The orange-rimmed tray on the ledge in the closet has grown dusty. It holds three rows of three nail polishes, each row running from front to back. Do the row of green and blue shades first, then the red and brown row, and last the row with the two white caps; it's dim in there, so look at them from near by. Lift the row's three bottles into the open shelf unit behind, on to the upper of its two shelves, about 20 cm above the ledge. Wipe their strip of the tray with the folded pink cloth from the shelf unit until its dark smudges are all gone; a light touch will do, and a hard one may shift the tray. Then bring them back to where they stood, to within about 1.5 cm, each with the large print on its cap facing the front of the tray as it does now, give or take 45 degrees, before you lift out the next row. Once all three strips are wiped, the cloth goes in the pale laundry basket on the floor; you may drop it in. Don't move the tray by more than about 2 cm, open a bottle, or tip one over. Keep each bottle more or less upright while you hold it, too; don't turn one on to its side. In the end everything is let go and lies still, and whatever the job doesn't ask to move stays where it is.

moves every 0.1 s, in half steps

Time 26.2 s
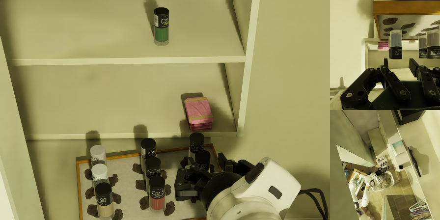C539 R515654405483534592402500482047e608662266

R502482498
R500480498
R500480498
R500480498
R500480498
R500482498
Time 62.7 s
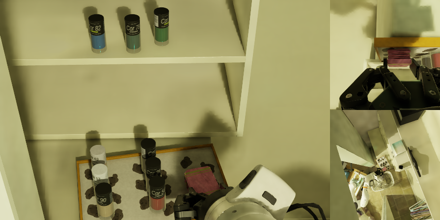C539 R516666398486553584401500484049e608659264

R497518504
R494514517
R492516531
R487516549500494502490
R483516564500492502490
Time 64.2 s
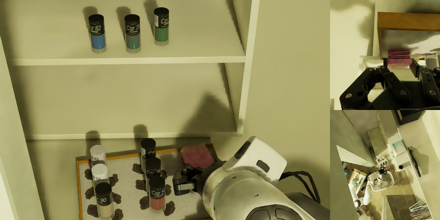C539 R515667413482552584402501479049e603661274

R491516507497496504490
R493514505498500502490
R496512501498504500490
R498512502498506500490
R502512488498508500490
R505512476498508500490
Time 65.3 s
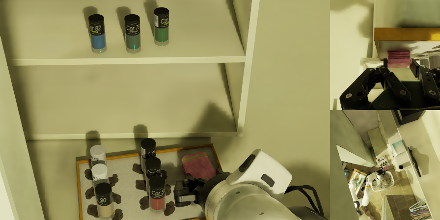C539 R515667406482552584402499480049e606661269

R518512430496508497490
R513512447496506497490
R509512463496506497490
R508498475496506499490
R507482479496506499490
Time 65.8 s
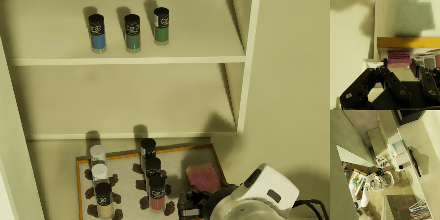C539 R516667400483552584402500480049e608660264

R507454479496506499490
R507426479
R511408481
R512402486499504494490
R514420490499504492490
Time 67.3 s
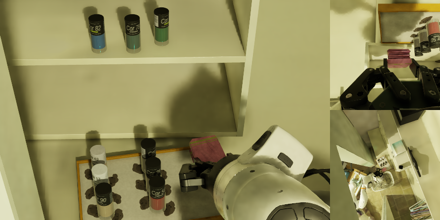C539 R517647396485553584402500482049e606654263

hold
hold
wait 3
R502486500
R502472500
R500440512500502500490
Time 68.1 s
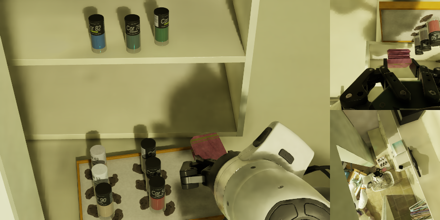C539 R518645396485553584402500483049e605652263

R497416524
R491394549500508500490
R486382571500512500490
R486378587500514498490
R487376597498516498490
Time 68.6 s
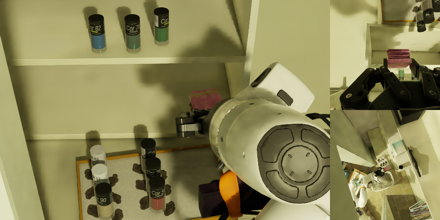C539 R516626404488552584401499486049e596646270

R492400602498514498490
R498424605498514498490
R502448599498512498490
R508474604498510498490
R509494608496508497490
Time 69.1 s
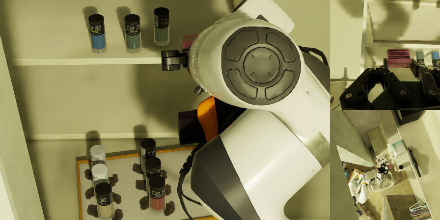C539 R514612418492552585400500491049e581639280

R510506600496506497490
R508516604
R506522604
R506524600
R504530591
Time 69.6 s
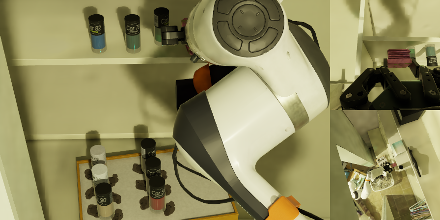C539 R514612434494554584400499493049e567640290

R503534581
R502538571
R501542565
R500544559
R497544548
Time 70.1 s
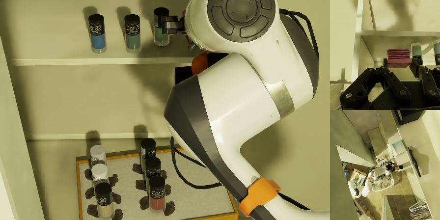C539 R514612441495553584400499494049e559641294

R496548546
R496552544
R496556546
R494558546
R492558543
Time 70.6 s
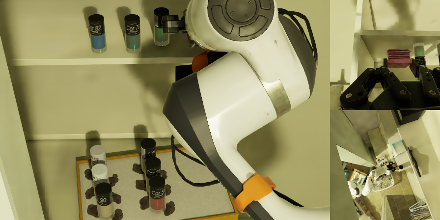C539 R515613444495553584400499494049e557642295

R493554539
R493550535
R494546531
R494546529
R492546529
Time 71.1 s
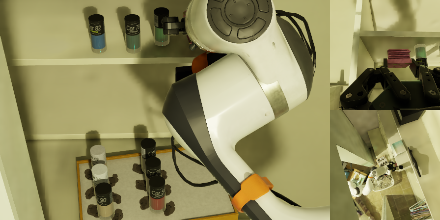C539 R515615446495553585400500494049e556643296

R492542527
R493530519
R497514510
hold
R503490496
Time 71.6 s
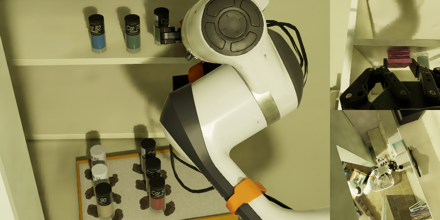C539 R513621449495553585400500493049e555646298

R503490494
R501492494
R501492494
R501496494
R501498496
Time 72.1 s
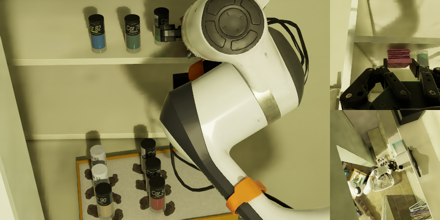C539 R514620449495553585400501493049e555646298

R503502496
R503504496
R503504496
R503504496
R503504496
R503504496
R500504498
R498504498
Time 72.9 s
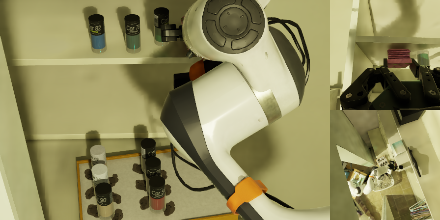C539 R514620449495553585400501494049e555646298

R498502498
R496502497
R496502497
R496506497
R498512498
R500514500
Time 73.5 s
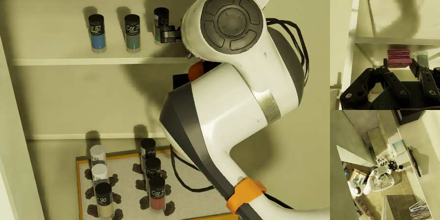C539 R514620449495553585400501494049e556646298

R500518500
R500516500
R498514502
R497510504
R497510504
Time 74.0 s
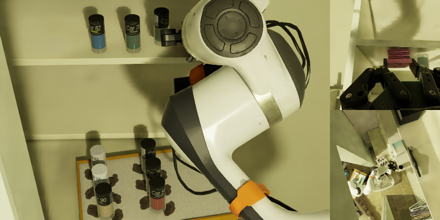C539 R514621448496553584400502493049e557646298

R497508504501500506516
R497508504501500506516
R497506504501500504516
R497504504502500502511
R495500503
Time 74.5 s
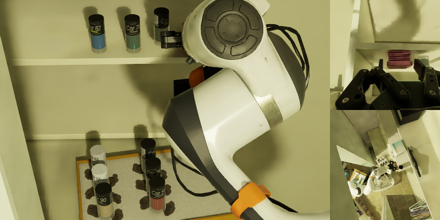C539 R514623448496554584400501494065e558646298

R497498504
R497496504
R499496504
hold
hold
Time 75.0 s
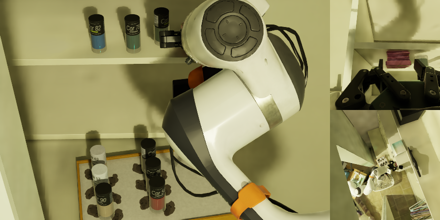C539 R514622448495553584400500494065e558646298

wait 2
R502494486
R504490468
R506482440
R509476418
R509480420
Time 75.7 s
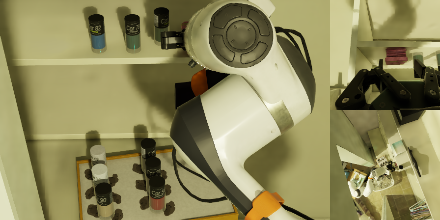C539 R514619443493551585400499492065e564645295

R495484421499500496500
R480488423499496496500
R449492443500490498491
R428492464504486499491
R434494483504486499494
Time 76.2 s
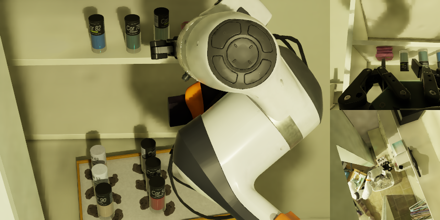C539 R507616433488549586401500486056e572643290

R426490496506484501494
R423488503508482501494
R428488510510482501494
R437492520508484499500
R452492528508486497500
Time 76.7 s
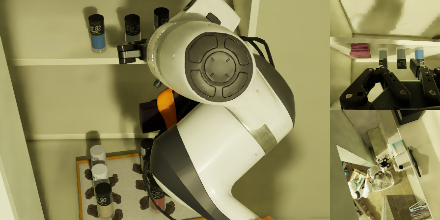C539 R493615433478545587403498477050e569645293

R463490533506488497500
R471488534506490497500
R478488531507494495500
R486490530505496495500
R492490529503498494500
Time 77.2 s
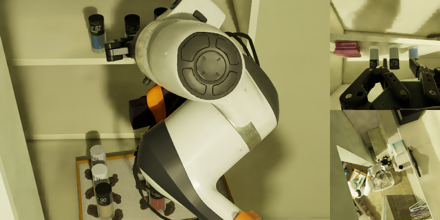C539 R488615436474543586404498472050e564647296

R496490530503498494500
R496492530503498494500
R496494530
R497494524
R499492520
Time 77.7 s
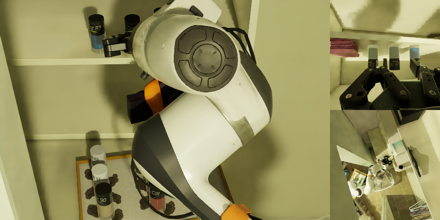C539 R487615439473543586404498471050e560647298

R502492514
R502492512
R502492512
R501494510
R501494510
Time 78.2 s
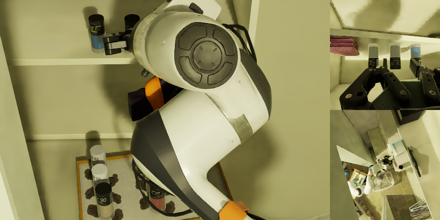C539 R487615440473543586404499471050e559647298

R499496506
R501498504
hold
hold
hold
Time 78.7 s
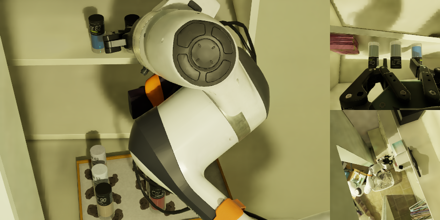C539 R487615441474543587404500471050e557648299

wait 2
R497500508
R495502520
R489504537
R485506550
R483506550
R484506546
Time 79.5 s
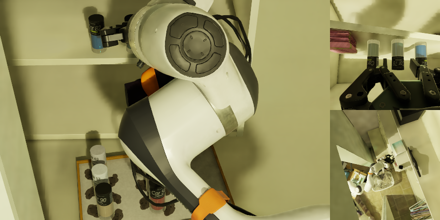C539 R485615447475542587404501471050e550648301

R489506533
R497506522
R500508514
R503510510
R501512508
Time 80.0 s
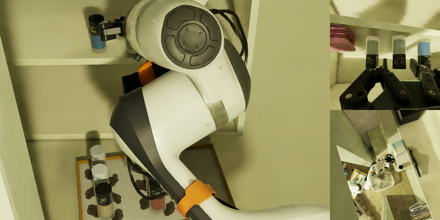C539 R485614450475542587404501472050e543649302

R497512506
R495512503500500502460
R494508503500500502460
R496504501500500502460
R498502500500500502462
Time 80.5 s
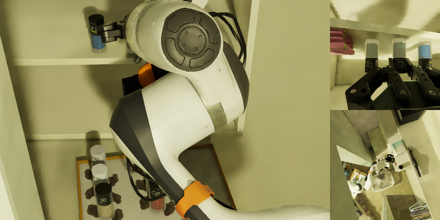C539 R484616451474542587404501471028e543650302

R500498498500500502472
R500498498500500502473
R500498498500500502473
R500498498500500502473
hold
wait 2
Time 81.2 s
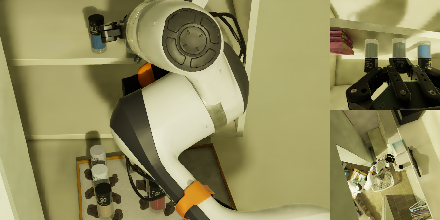C539 R484616451474542587404500471027e543650302

hold
R503486492
R506472487
R513456465
R520444444
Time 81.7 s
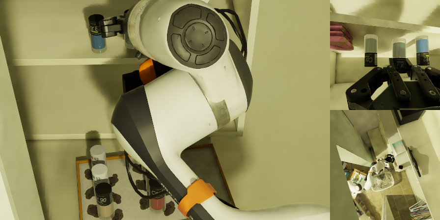C539 R484612449472540587405498470027e545649301

R527456421
R532476401495504493490
R533500393493504493490
R539528394493504493490
R544548397491506493490
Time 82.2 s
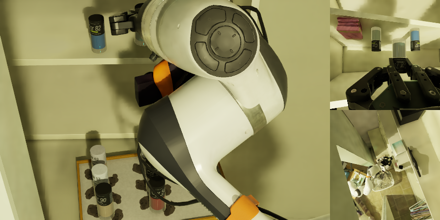C539 R490604435472538588404499471027e562645295

R548560402491506493490
R554574417491508495490
R556584431491508495490
R560592446492508497490
R542572461494506497490
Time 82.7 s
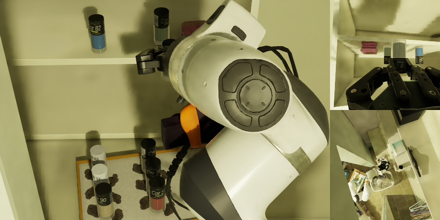C539 R502614424478541588403500476027e581645286

R541570469496506499490
R540568475498506500490
R543574478500506500490
R541584483
R536594487500504500490
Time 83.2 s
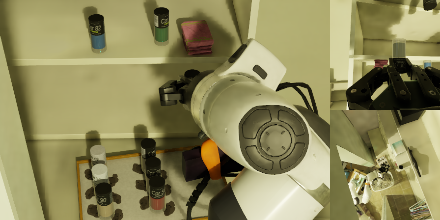C539 R510627421481542589402500479027e590650281

R527594492
R514596498
R504594501
R497586504
R497578504
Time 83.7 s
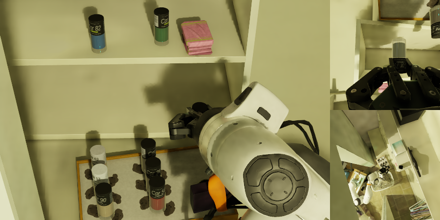C539 R513644422482542589402500480027e596656280

R497564504
R500552502
R502542500
R502536500
R502528498
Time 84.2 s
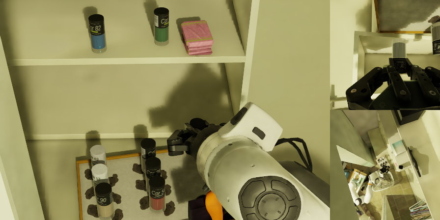C539 R512653423481542589402500479027e597660280

R502524498
R502522498
R504522501
R504524501
R504522501
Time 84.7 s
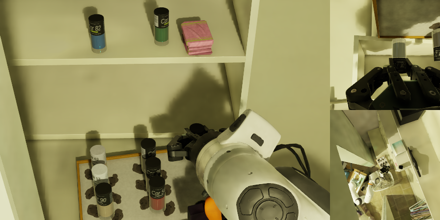C539 R512656423481542589402500480027e598661280

R502518498
R502512498
R503508496
R503506496
R503506496
R503506496
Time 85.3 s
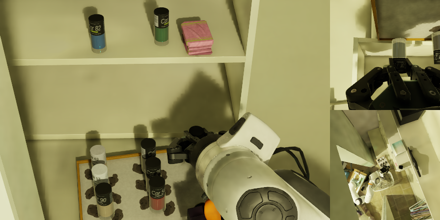C539 R512657423481542589402499479027e598661280

R504506499
R504502499
hold
hold
hold
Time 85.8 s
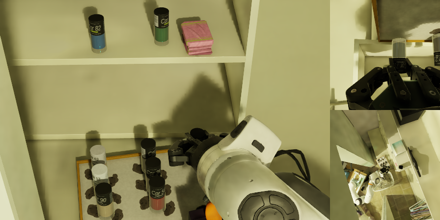C539 R512658423481542589402499480027e598661280

hold
hold
hold
hold
hold
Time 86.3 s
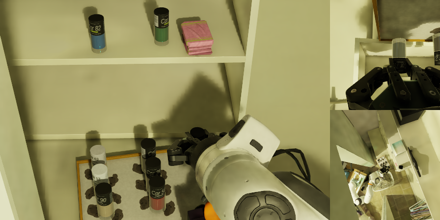C539 R512658423482542589402501480027e598659279

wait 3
R498508502
R498516502
R498522502
R498524502
R498516500
R496508497
